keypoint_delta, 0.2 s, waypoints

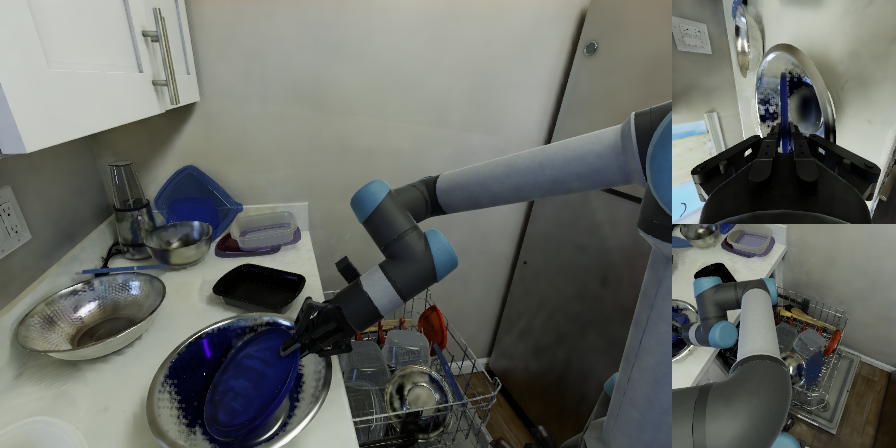R -65 413 406, -81 55 -18, 54 83 11, 13. Camera 534, 0 41 91, 100 -1 0

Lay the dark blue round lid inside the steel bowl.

R500500500490485498510515502
